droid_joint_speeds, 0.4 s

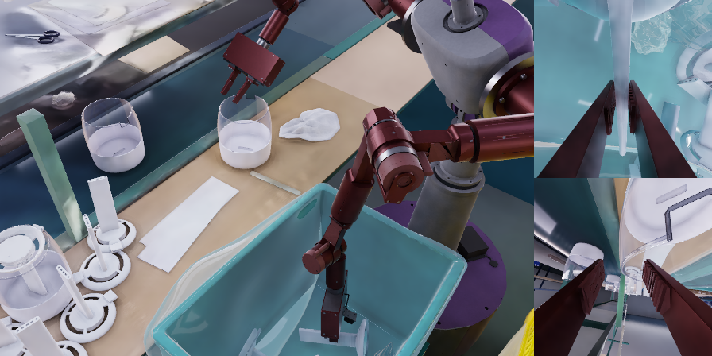R joints 78 63 -60 -118 50 23 -95, 508 -310 178, 66 27 -70, -48 87 -12, 40. L joints 157 -103 -88 -74 49 -20 -28, 400 277 -219, 3 27 -96, 53 81 24, 11. Camera 751 803 950, -22 -68 -70, -95 30 0

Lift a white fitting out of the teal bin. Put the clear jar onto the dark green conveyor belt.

[-0.18, -0.04, 0.10, 0.09, -0.05, 0.07, -0.05, 0.57, 0.00, 0.00, 0.00, 0.00, 0.00, 0.00, 0.00, 1.00]
